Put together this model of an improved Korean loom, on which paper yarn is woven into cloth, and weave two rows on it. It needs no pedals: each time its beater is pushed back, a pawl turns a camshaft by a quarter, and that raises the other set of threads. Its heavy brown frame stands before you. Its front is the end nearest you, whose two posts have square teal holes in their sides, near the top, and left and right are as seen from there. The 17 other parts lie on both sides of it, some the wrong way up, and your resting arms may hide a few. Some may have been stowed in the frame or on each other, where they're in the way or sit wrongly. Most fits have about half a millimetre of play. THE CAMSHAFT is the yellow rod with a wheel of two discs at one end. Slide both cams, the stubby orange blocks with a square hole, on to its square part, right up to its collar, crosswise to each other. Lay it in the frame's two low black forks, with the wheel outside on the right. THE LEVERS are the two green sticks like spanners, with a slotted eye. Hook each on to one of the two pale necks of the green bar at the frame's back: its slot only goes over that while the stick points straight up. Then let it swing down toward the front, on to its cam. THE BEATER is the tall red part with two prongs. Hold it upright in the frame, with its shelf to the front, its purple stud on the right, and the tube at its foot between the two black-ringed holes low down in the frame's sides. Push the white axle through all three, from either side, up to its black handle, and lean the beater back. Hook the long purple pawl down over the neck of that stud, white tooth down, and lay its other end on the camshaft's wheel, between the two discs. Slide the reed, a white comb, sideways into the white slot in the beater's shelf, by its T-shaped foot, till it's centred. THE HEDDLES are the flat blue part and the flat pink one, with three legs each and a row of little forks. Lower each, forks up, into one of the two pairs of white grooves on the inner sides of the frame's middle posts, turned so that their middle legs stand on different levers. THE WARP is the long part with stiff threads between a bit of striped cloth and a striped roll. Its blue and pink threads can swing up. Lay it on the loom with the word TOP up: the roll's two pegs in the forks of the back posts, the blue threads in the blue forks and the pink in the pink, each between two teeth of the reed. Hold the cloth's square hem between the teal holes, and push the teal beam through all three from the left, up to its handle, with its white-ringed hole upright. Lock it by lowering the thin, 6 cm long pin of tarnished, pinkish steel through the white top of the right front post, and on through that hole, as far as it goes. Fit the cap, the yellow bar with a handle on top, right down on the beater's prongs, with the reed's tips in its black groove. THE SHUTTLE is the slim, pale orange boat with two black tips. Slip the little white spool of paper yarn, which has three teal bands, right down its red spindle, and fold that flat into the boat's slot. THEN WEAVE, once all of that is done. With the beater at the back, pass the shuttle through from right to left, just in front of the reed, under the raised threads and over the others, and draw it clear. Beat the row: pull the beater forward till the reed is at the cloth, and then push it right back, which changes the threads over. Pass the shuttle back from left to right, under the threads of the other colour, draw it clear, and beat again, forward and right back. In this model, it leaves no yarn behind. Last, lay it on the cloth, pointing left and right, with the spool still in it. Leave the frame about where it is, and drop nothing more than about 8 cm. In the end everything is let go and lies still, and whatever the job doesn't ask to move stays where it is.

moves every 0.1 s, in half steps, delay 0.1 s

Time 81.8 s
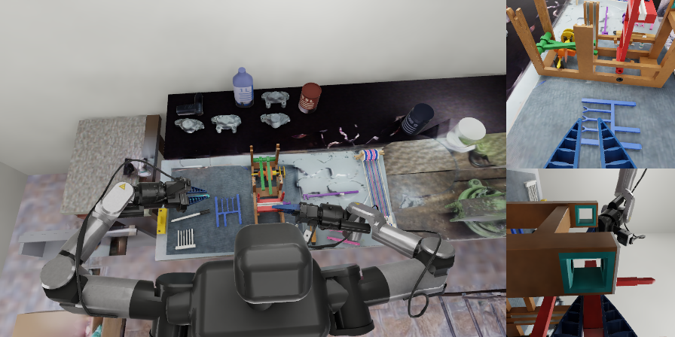C567 R511742314401498515501400498015e619707263 L452747328584550519522500402016e376692255

R500498507488502496490
R500498507491502497490
R499502503
R502508499502500499490
R501510497
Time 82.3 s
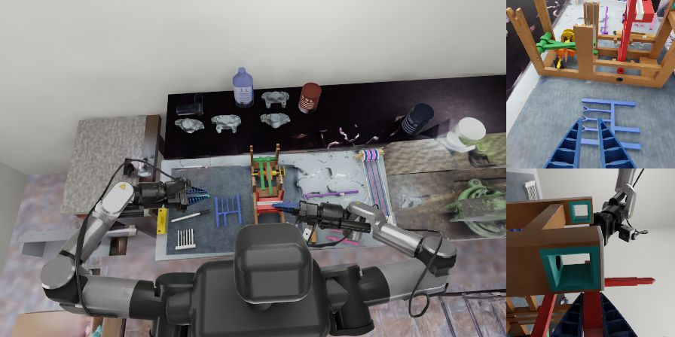C567 R511741315401500516500400504015e619706263 L452747328584550519522500402016e376692255

R501510497504500499490e500522486
R501510497e500524483
R503508501
R502510499502502499490
R502510499
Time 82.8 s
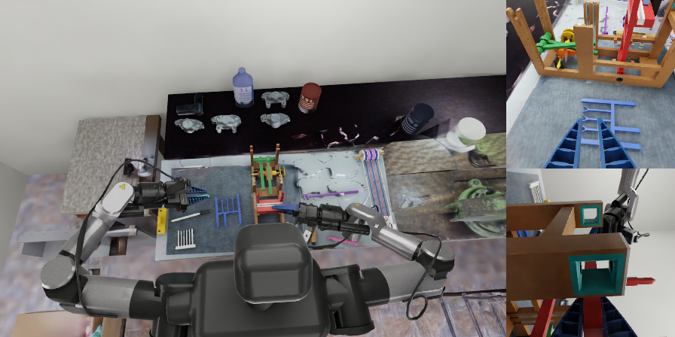C567 R511744314401500516500400501015e619709261 L452747328584550519522500402016e376692255

R500510500
R501510502503500501490
R501508502e497516492
Re499512491
hold
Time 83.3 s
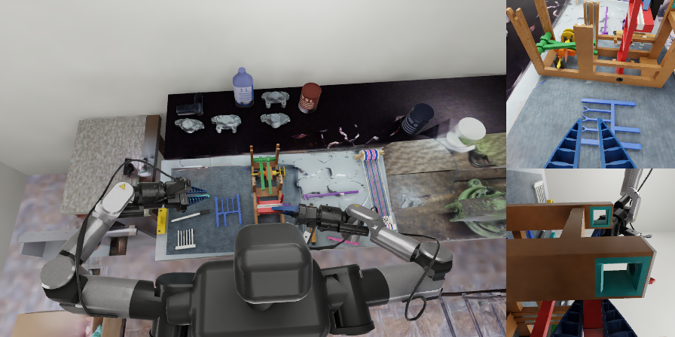C567 R511745313401500516500400500015e618711261 L452747328584550519522500402016e376692255

hold
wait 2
R500498500
R500496500499496498490
R500500500
R501504502
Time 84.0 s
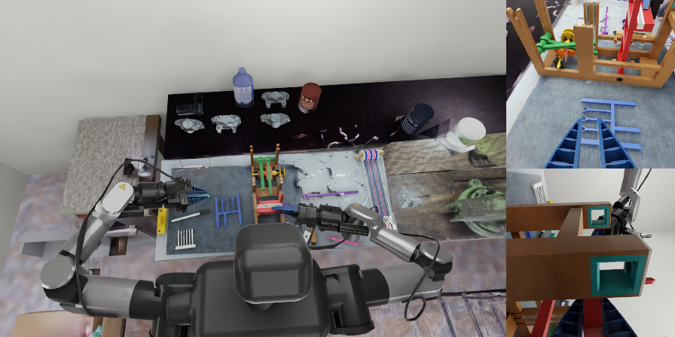C567 R511745314401500515500400500015e618712261 L452747328584550519522500402016e376692255

R502506499
R502506499
hold
Re500508493
Re500508493
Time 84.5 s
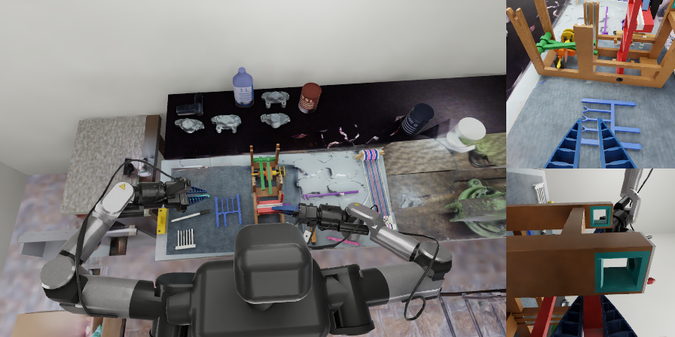C567 R511746313401501514499400500015e618712261 L452747328584550519522500402016e376692255

hold
hold
hold
L499516496496500515514
L496532491493500529514
